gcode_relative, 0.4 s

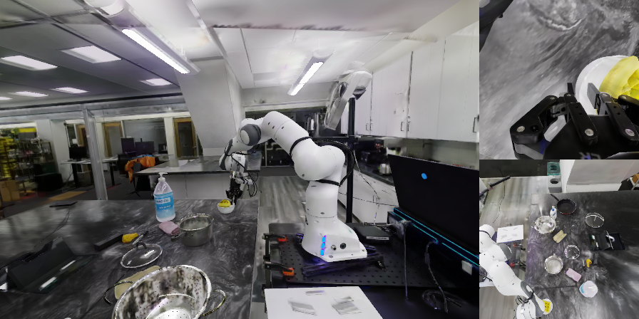R 414 -549 48, 15 19 -97, 70 68 24, 24. Camera 225 740 540, 10 -98 -15, -99 -9 -5

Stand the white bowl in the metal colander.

G91 G1 X0.0 Y-0.4 Z0.6 A0.2 B0.0 C0.2 S24.4
